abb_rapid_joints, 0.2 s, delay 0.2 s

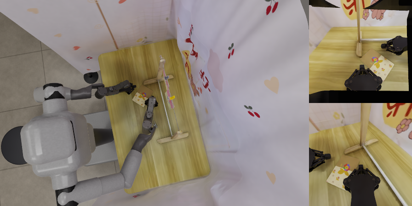R joints 49 4 -94 -52 53 4 10, 449 196 42, 30 78 -54, 93 -36 0, 0. L joints 38 13 1 -112 -18 15 13, 344 293 42, 83 11 -54, 13 -99 0, 0. Camera 419 -20 1446, 3 12 -99, 98 -19 0
T_ROB_R: MoveAbsJ [49.4,3.7,-94.3,-51.9,53.1,4.3,9.6], vmax, fine, tool0;
T_ROB_R: g_MoveTo 0.0;
T_ROB_L: MoveAbsJ [38.3,12.9,0.5,-112.1,-18.1,15.4,13.0], vmax, fine, tool0;
T_ROB_L: g_MoveTo 0.0;

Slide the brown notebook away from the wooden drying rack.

T_ROB_R: MoveAbsJ [48.1,1.0,-94.9,-46.6,52.5,1.8,11.0], vmax, fine, tool0;
T_ROB_R: g_MoveTo 0.2;
T_ROB_L: MoveAbsJ [36.0,12.5,1.4,-108.0,-17.6,13.6,12.7], vmax, fine, tool0;
